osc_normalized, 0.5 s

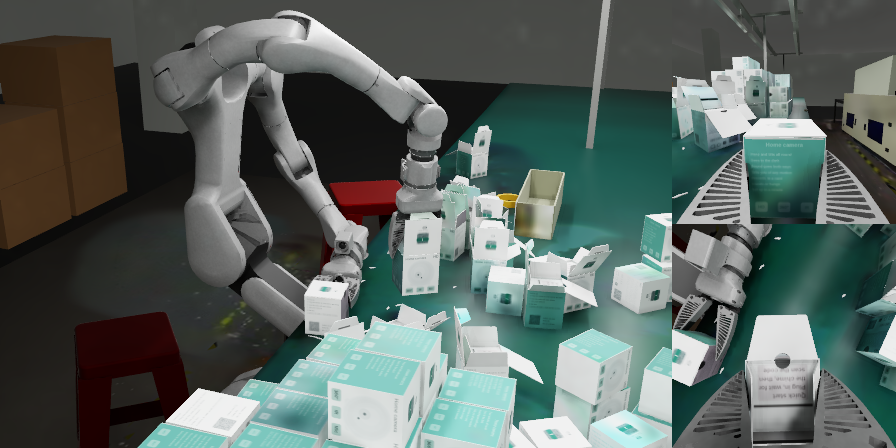R 522 -53 191, -8 13 -99, 85 52 0, 94. L 334 -115 60, 13 -99 -7, -99 -13 0, 97. Camera 909 -1670 861, -32 88 -34, 94 34 0

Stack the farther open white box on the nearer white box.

[-0.164, -0.077, 0.072, 0.000, 0.002, -0.562, -0.49, 0.000, 0.000, 0.000, 0.000, 0.000, 0.000, -0.58]
